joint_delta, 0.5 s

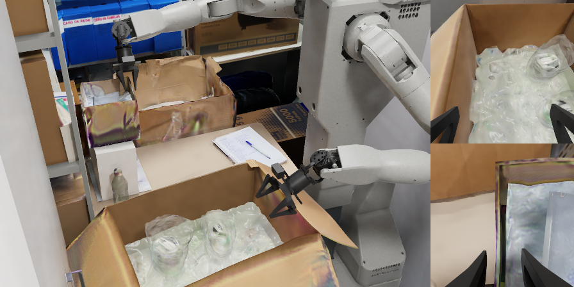R joints -75 -44 75 61 -24 -11 80, 741 -233 395, -1 57 -82, 100 3 1, 33. L joints -37 39 17 -131 52 34 -22, 436 405 301, 86 8 -50, 9 -100 1, 89. Camera 905 1509 1391, -22 -78 -59, -96 27 0

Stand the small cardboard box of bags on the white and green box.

R480461477548471456519507 L500500500500500500500499
